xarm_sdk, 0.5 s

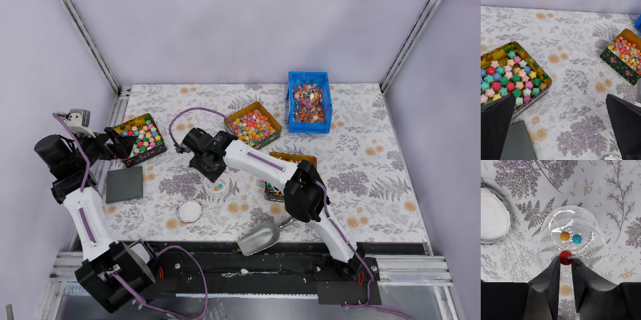R 274 119 88, 19 31 -93, 84 -54 -1, 13. L 318 377 268, 93 -29 -21, -23 -94 26, 98. Camera -157 3 960, 50 2 -87, 1 -100 -2
right.set_servo_cartesian([274.0, 119.4, 87.5, -179.4, -21.4, 57.0])
right.set_gripper_position(108)
left.set_servo_cartesian([317.7, 376.9, 268.5, 129.2, -70.5, 35.2])
left.set_gripper_position(845)

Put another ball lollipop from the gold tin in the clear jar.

right.set_servo_cartesian([279.6, 117.2, 46.1, -179.8, -18.7, 56.0])
right.set_gripper_position(223)
left.set_servo_cartesian([317.7, 376.9, 268.6, 129.3, -70.7, 35.2])
